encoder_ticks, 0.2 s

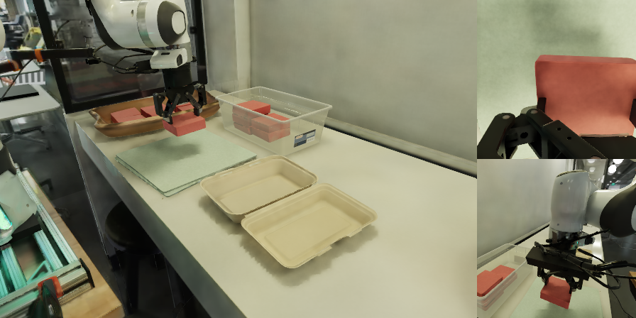R joints -60 24 62 -142 -43 148 133, 467 58 97, 2 0 -100, 99 -11 2, 78. Camera 25 -689 409, 58 68 -45, 75 -66 -5
1368,2321,2750,437,1558,3732,3565,78

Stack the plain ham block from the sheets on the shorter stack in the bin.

1279,2292,2851,464,1652,3661,3471,39
